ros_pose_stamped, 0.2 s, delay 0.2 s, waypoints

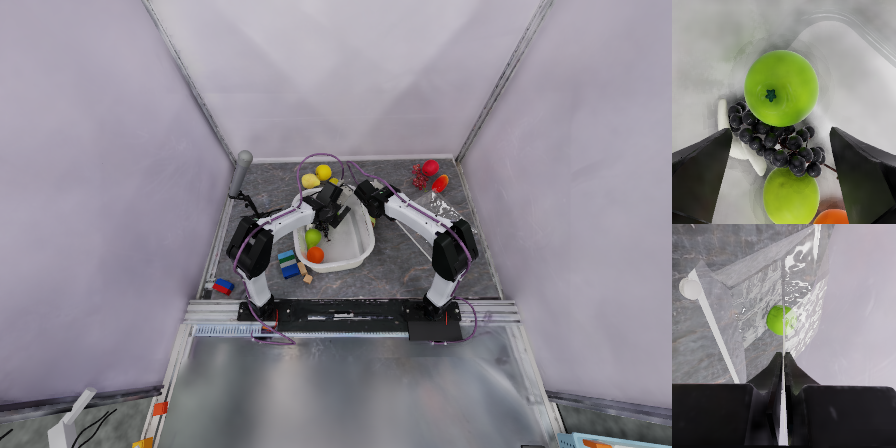R 333 -217 178, 55 -55 -63, 31 -56 77, 2. L 372 75 94, 57 -16 -80, -59 -76 -26, 83. Camera -165 11 957, 49 3 -87, 1 -100 -3
right_pose: {position: {x: 0.3332, y: -0.2169, z: 0.1777}, orientation: {x: 0.861, y: 0.270, z: 0.197, w: 0.383}}
right_gripper: {position: 0.0015}
left_pose: {position: {x: 0.3716, y: 0.0747, z: 0.0942}, orientation: {x: -0.885, y: 0.344, z: -0.311, w: 0.029}}
left_gripper: {position: 0.0834}

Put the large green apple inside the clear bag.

right_pose: {position: {x: 0.3343, y: -0.2176, z: 0.1779}, orientation: {x: 0.862, y: 0.267, z: 0.200, w: 0.381}}
right_gripper: {position: 0.0000}
left_pose: {position: {x: 0.3816, y: 0.0698, z: 0.0692}, orientation: {x: -0.874, y: 0.379, z: -0.305, w: 0.017}}
left_gripper: {position: 0.0835}
